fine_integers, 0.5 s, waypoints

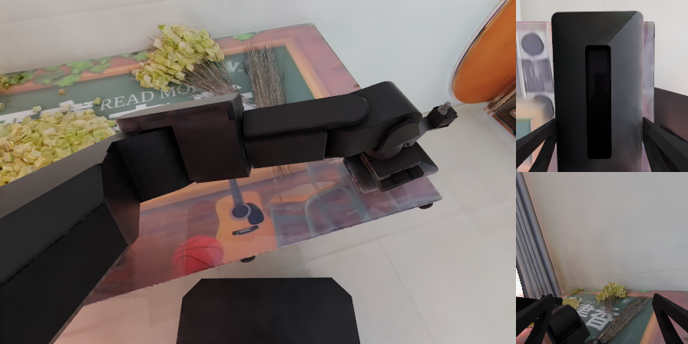R 456 -337 298, 61 71 35, 79 -54 -28, 99. L 449 -208 60, 8 -39 -92, -96 -26 3, 82. Base. Camera 220 25 441, 50 0 -87, -1 -100 -1
45566,-33750,29837,-13492,-3823,-16952,9886,44897,-20821,6023,22621,-17167,4463,8168,0,0,0

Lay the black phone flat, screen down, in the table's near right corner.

45567,-33750,29836,-13481,-3810,-16955,10000,44958,-21046,3187,22810,-17302,4239,7018,0,2,-3
